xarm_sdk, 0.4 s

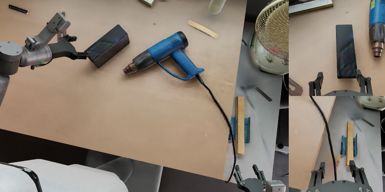R 157 -495 35, 77 19 -61, 24 -97 0, 54. L 458 163 135, 56 -40 -72, -58 -82 1, 72. Camera 182 -166 857, 19 9 -98, 21 -98 -5
right.set_servo_cartesian([156.8, -495.4, 35.0, 179.6, -52.7, 14.1])
right.set_gripper_position(630)
left.set_servo_cartesian([458.3, 162.9, 135.0, 179.3, -43.8, -34.7])
left.set_gripper_position(850)

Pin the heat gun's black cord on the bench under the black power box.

right.set_servo_cartesian([123.5, -502.4, 19.9, 180.1, -51.8, 12.8])
right.set_gripper_position(553)
left.set_servo_cartesian([469.0, 139.5, 132.3, 180.3, -41.6, -36.5])
